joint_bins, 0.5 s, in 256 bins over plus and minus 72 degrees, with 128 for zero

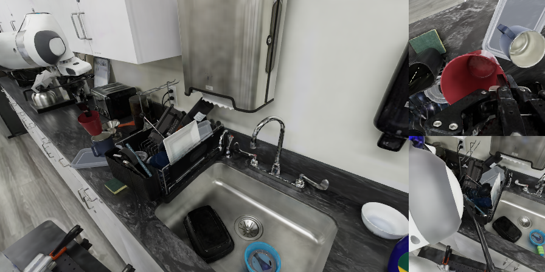R joints 10 -1 24 -125 -2 131 67, 469 314 287, 12 4 -99, 53 84 10, 5. Camera 77 -478 605, 73 46 -51, 51 -86 -4

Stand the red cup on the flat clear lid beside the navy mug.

155 173 125 186 114 94 152 0
